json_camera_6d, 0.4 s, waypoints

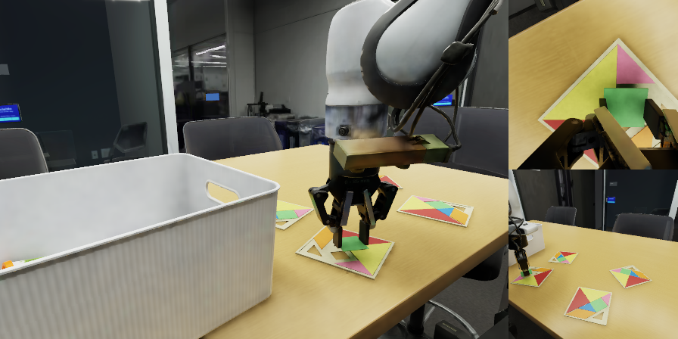R 159 114 492, 4 97 25, -99 7 -12, 41. Camera 273, -2 -97 -26
{"arm": {"position": [0.159, 0.114, 0.492], "rotation": [0.130, 0.245, -0.961, -0.991, 0.072, -0.115], "gripper": 0.041}}

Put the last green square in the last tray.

{"arm": {"position": [0.145, 0.128, 0.497], "rotation": [0.148, 0.251, -0.957, -0.989, 0.055, -0.138], "gripper": 0.001}}
